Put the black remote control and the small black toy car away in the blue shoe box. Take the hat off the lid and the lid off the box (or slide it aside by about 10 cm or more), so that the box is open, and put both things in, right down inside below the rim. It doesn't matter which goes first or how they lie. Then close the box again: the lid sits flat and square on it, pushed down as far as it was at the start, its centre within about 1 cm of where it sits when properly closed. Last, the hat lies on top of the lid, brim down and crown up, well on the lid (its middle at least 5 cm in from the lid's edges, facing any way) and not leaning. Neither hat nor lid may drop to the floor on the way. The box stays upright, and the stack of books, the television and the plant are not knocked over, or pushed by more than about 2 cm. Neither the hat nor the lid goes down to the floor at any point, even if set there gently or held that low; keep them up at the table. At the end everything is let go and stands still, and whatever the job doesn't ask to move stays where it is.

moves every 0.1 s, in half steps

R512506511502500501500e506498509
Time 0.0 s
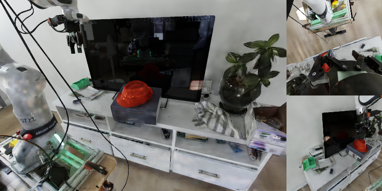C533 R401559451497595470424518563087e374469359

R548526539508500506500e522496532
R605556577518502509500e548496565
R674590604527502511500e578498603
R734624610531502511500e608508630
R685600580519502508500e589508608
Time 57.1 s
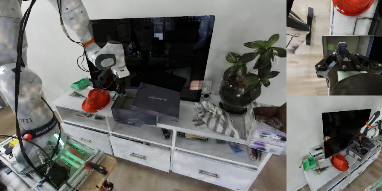C533 R456631454497599510524491597033e407480395

R497570508
R502592511
R507604514
R511614519
R516596520
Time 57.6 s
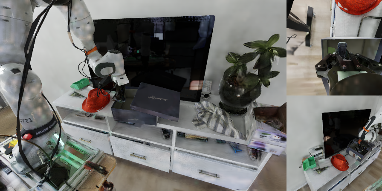C533 R453645453496599509523492597033e413486402

R516598523
R516596523
R513592523
R512586522
R513566521
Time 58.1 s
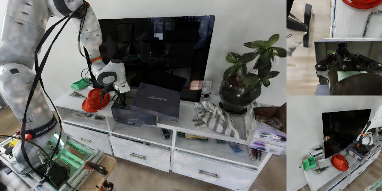C533 R453658455496600509523492597033e421496410

R512558518
R512550518
R511546517
R509542516
R510536514
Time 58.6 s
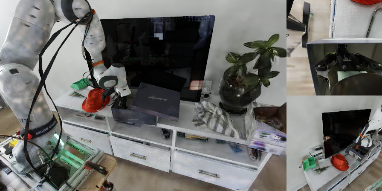C533 R453664456496600509523492597033e424501413

R508534513
R508534513
R508536513
R508538513
R508532510
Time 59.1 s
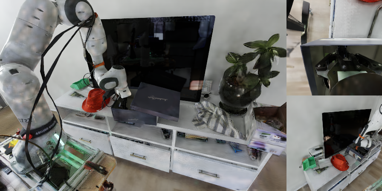C533 R453667456496600509523492597033e425504414

R508526510
R509522508502502497517
R508518510502502497517
R508518510502502497517
R507518507501502498510
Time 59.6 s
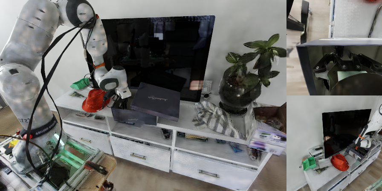C533 R454668457496600509523492597049e426505415

R506516506
R504514505
R502508504
hold
hold
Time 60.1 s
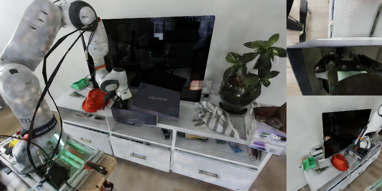C533 R455671458497600509524492597050e427507416

R500496500
R498496499
R498496499
R498496499
R498496499
R498496499
R498496499
R498496499
R498496499
R498496499
R498496499
R498496499
R498496499
R497496498
R497498498
R496498495
R496500495
R496500495
hold
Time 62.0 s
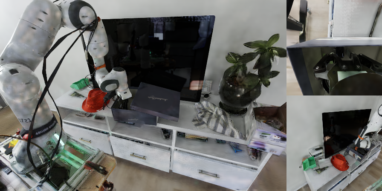C533 R455670458497600509524492597050e427507416

hold
hold
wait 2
R498464499
R498426496
R498382492
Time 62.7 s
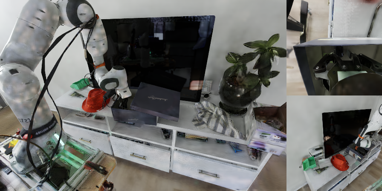C533 R454666458496599510524492597050e424503414

R499350487
R498330482
R493324478
R473334489501498496536
R454348501503496492536
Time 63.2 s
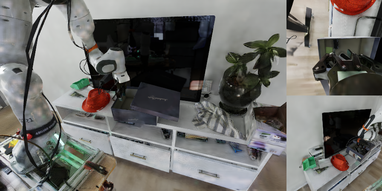C533 R454637458496599511525491596058e410484401

R435398519506494492532
R421444532507492490523
R420478541506492487514
R446498534505494489505
R451504542506494487500
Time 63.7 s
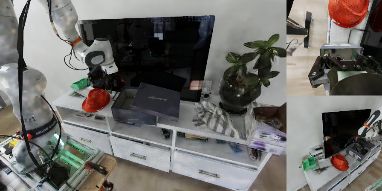C533 R439627463499599514521487597086e399476393

R451504549509494487500
R442502558510492485500
R452502550509494487500
R447504554511494488500
R448504557511494488500
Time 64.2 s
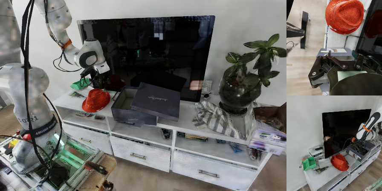C533 R427627471504598518518482597086e395477395

R445504562512492486500
R457506553509494489500
R453508555511494488500
R451510559509492487500
R441510567510492485500
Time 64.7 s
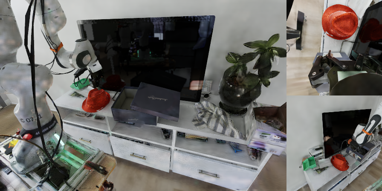C533 R415626478508597522514477596086e389477397

R453510560511492488500
R451510566511490488500
R452508572510488485500
R446508582509486482500
R456508574508486484500
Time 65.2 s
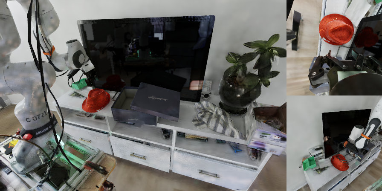C533 R402626485512596526508473596086e381479401

R453508577509484482500
R454506580511480481500
R445506586510478478500
R456504577509482479500
R452504579509480479500
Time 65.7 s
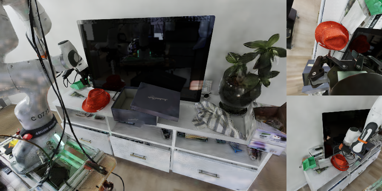C533 R390627494516594529498471596086e370482404

R448504581508476477500
R441502588509474475500
R453502577507478478500
R448502578507476478500
R447502580507476476500
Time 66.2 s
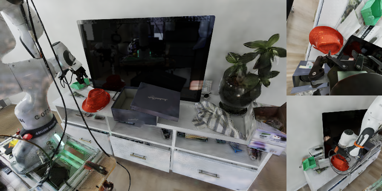C533 R379627502520592534484469594086e358487406

R438500586506474473500
R449500577506478477500
R444502580506478477500
R445502586508478477500
R439502592509478475500
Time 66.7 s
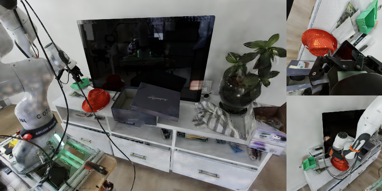C533 R367627511524589538472469591086e349492408

R451502580507482478500
R453508589509488479500
R458510599511492481500
R455512612514496483500
R463512595513496484500
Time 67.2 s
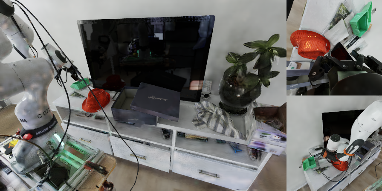C533 R360628523528586542467467589086e341500410

R474520600514506490500
R485526605516516494500
R493526608517520497500
R502530616517526499500
R507536620518530502500
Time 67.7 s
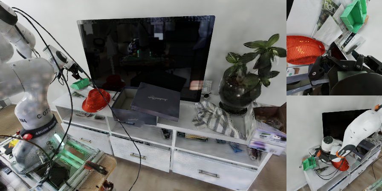C533 R360630537535583544482460590086e337511416

R503534600516522501500
R503538600517524504500
R503542603517528507500
R496536589514520504500
R498538597514522504500
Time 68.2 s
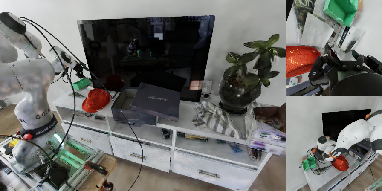C533 R364633550540581543503452588086e337523423

R500542601516526506500
R496540589514522504500
R502542595514520504500
R504544592514518504500
R505542590514516504500
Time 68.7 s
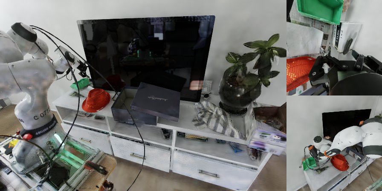C533 R368636562543581541523447581086e341535430

R501540578512512503500
R498540568511506502500
R493538558509504501500
R488536550509502501500
R487532544507500500500
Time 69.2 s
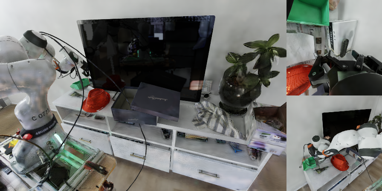C533 R372639571544580541533443575086e347544435

R486532539506498499500
R486530536506498499500
R487530534
R488530533506498499500
R486530529
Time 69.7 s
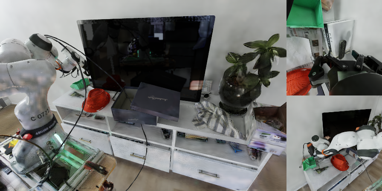C533 R374640575544580541537442573086e351549437

R483530522502494497500
R479530517502492497500
R477528513501492496500
R476526511501492496500
R479526510501492496500
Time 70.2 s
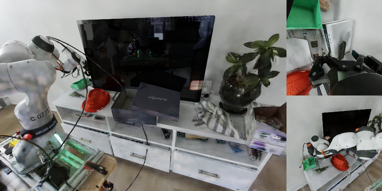C533 R374641576544580541537442572086e353552438

R481522511501492498500
R484516509501494498500
R489504509
R494496508
R497492505
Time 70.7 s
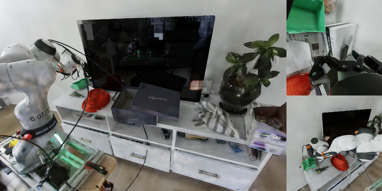C533 R371644577544579543534441573086e353556438

R500492500
R501496498
R501498496
R501500496
R501500496
R501500496
R501500496
R501500496
R501500496
R501500496
R501500496
R501498496
R501498496
hold
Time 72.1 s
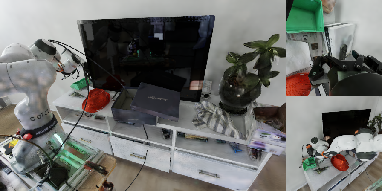C533 R372643578544579543534441573086e354556438

R498498496
R495500497
R495500497
hold
hold
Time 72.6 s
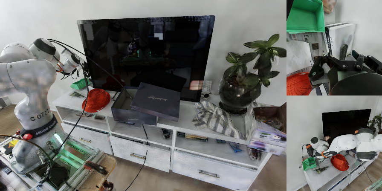C533 R371643577544579543535441573086e353555438

hold
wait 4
R501512513502498504500
R501522520503498509500
R501522520503498509500
R501526527505496511500
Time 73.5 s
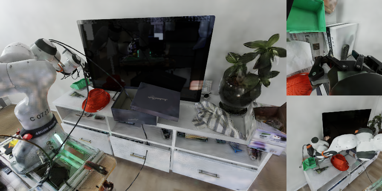C533 R372645577542581542536443574086e355555438

R502528530506496509500
R499530531507496507500
R497532529506496506500
R495534526507496504500
R493532522505496503500
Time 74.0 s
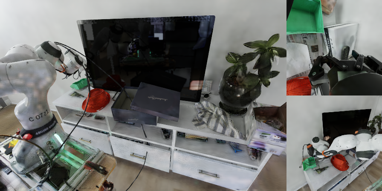C533 R373648579539582543538443573086e359559439

R493534517503496502500
R492534516
R494530513
R495526511
R494522508
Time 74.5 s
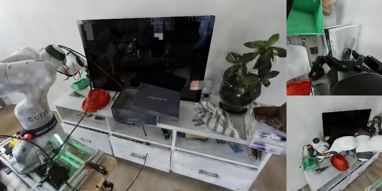C533 R373651581538581544537443573086e362564440

R494518506e526530501
R495516504e521524502
R498514503
R497504508
R488496511
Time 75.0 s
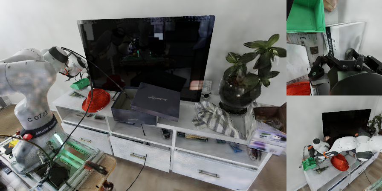C533 R374654580538582543538444574086e365566440

R481490511
R480490508
R486490507
R493492503
R499494502
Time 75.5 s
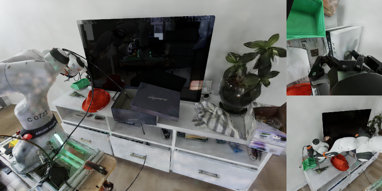C533 R372653581537581545537443573086e365568440

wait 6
R500492493497498498500
R499486487492496497500
R496482481487494494491
R494478477484494494491
R493478471481492492486
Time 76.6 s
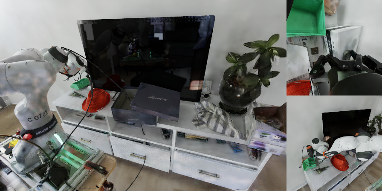C533 R372651581538582543535444575075e364565440

R494476472481492492492
R497480469479492491486
R497482469479492491491
R497484469478492493485
R496488471478492493491
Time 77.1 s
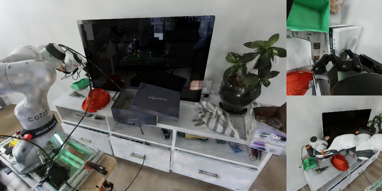C533 R371647578541584537529450581053e362561440

R497492476483494496485
R498496482488496497491
R497498486491496499494
R496502488494498498500
R496502488494498498500
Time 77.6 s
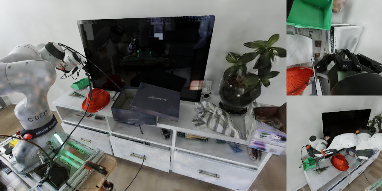C533 R371646577541584535527452584041e362560440

R496502488494498498500
R498502489
R498502492
R500502493
R501502496
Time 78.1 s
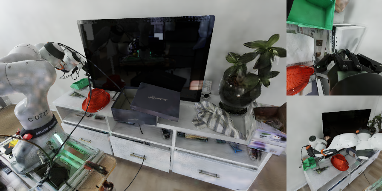C533 R370646576542585533526454585041e361559440

R501502496499500502460
R501502498499500502460
R500502500501500503462
R500502500501500503462
R501502503502500501462
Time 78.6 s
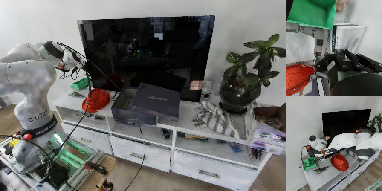C533 R370646575542585532526455585038e361558440

hold
R499502504
R499502504
R499502504
R496494502
R493486500
R488468497
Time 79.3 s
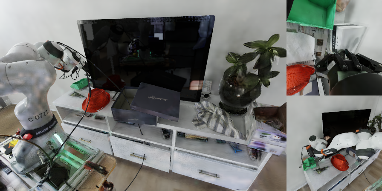C533 R370646575541585533526455585038e360557440

R481452492
R477434492
R478422490
R488434492
R501454496e491456496
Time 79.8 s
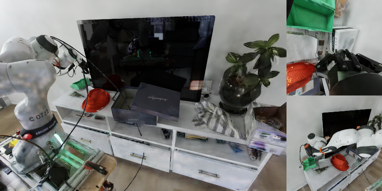C533 R365638573540586533527455585038e355549439

R509472497e500474500
R514482500
R512484503
R509482508
R506482509
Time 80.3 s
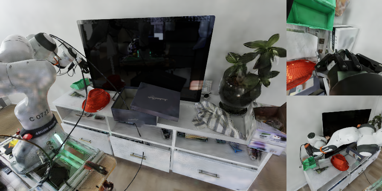C533 R366636573541585532526455586038e355546438

R504486508
R504492505
hold
hold
hold
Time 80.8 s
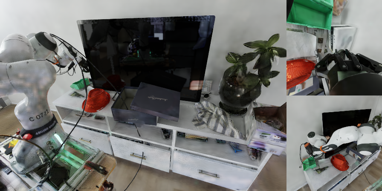C533 R367635573541585533526454585038e355545438

hold
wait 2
R476498482497494498490
R455494463493488496490
R449492457493488496490
R437486443490484493490
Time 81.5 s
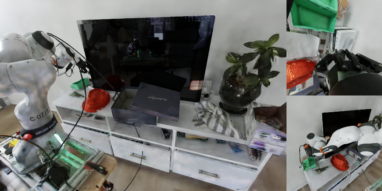C533 R361635570541585534522455586038e351543437

R435480435490482493490
R435476428488480492490
R456480440490484493490
R465474433488478492490
R470470430487472491490
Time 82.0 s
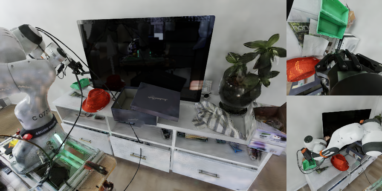C533 R348634561541585534511459590038e343533431

R471466428487470491490
R474458416486464493490
R481452410484458492490
R489446404483452493490
R496444398483450493490
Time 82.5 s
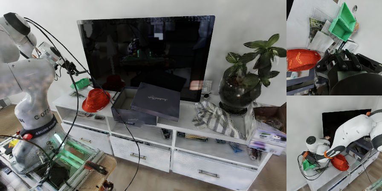C533 R340628549537585538486465593038e339519423

R510444394482450495490
R521444389482450498490
R525456408486462500490
R543462413486470503490
R559466419488476507490
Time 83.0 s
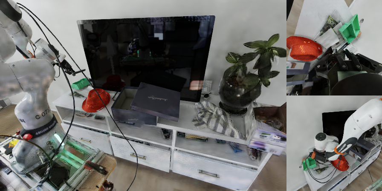C533 R342622534529588539462473589038e344502414

R573468419488478507490
R562472440491484506490
R569474447494488508490
R575478452496492509490
R588480451495494511490
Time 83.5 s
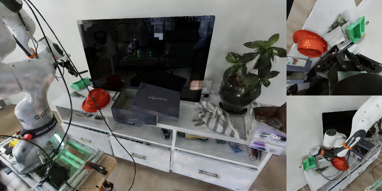C533 R353620523522590537456476586038e352492410

R575482463497496508490
R578480466496496509490
R581480465498498511490
R590482462498498511490
R578482470499500509490
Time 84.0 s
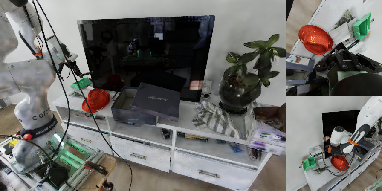C533 R366620516517592535456475586038e362487409

R579482468498500511490
R583482466498500511490
R592484463498502513490
R577484472499502509490
R582484471499502509490
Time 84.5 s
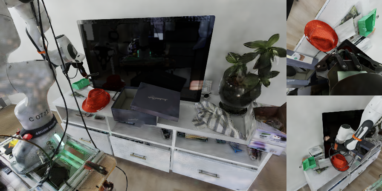C533 R379620510512594533457475587038e372483407

R583484466498502511490
R592486463498502513490
R579486471499502509490
R585484470500502507490
R587486467499504509490
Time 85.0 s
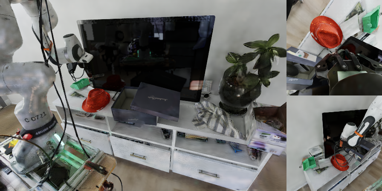C533 R391619504506595531458474587038e381481404

R595488462499504512490
R580488469499504509490
R586488468499504509490
R585490466499504509490
R594492459497506512490
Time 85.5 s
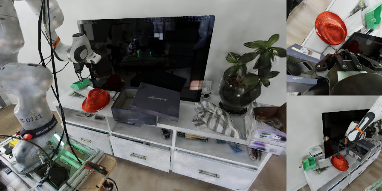C533 R404619499501595531461472588038e389479401

R578492466496506509490
R579492464496504509490
R580490462495504511490
R588492458494506513490
R573490467495506511490
